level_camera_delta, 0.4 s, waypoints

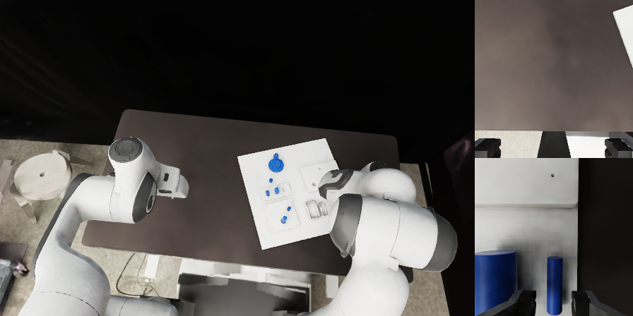R 436 1147 383, 0 100 0, 97 0 24, 27. L -223 879 315, 0 100 1, 99 0 -10, 78. Camera 1189, 1 90 44, 100 -1 0

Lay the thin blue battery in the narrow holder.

R500521503500500500501
